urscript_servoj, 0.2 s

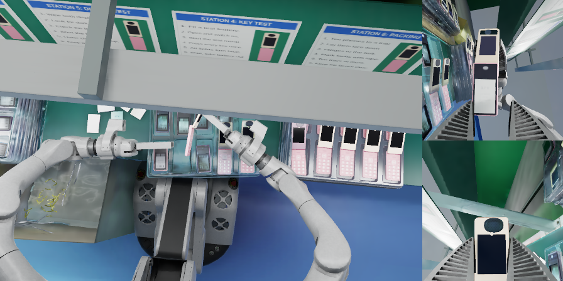R joints -8 -64 -120 -89 146 -9 49, 611 -90 209, 57 82 3, 19 -10 -98, 50. L joints 4 50 129 -73 -131 28 -71, 491 27 194, 11 -99 4, -19 2 98, 54. Camera 346 -137 1328, 15 2 -99, 9 -100 0
servoj([-0.1459, -1.1176, -2.0924, -1.5566, 2.5506, -0.1610, 0.8586]) # right
rq_move(148) # right
servoj([0.0708, 0.8734, 2.2554, -1.2659, -2.2820, 0.4897, -1.2395]) # left
rq_move(140) # left

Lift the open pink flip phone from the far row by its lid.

servoj([-0.2023, -1.1077, -2.0377, -1.5328, 2.5550, -0.1921, 0.8821]) # right
rq_move(162) # right
servoj([0.0886, 0.8891, 2.2349, -1.2690, -2.2710, 0.5035, -1.2269]) # left
rq_move(141) # left
